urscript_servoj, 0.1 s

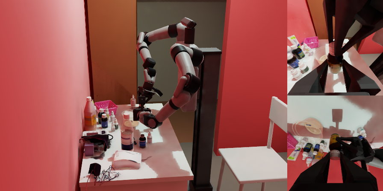R joints -73 26 -93 -125 -57 -7 -68, 280 100 182, 35 14 -92, -38 93 0, 27. L joints -20 71 -62 -100 38 -43 -53, 283 107 134, -3 -99 -16, -100 3 1, 37. Camera 425 1803 857, -9 -94 -34, -100 9 0
servoj([-1.2698, 0.4499, -1.6195, -2.1776, -1.0005, -0.1189, -1.1854]) # right
rq_move(179) # right
servoj([-0.3506, 1.2446, -1.0867, -1.7497, 0.6651, -0.7515, -0.9301]) # left
rq_move(149) # left

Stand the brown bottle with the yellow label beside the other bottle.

servoj([-1.3078, 0.4714, -1.6073, -2.1455, -1.0534, -0.3091, -1.0446]) # right
rq_move(210) # right
servoj([-0.3473, 1.2396, -1.0815, -1.7447, 0.6690, -0.7649, -0.9351]) # left
rq_move(194) # left
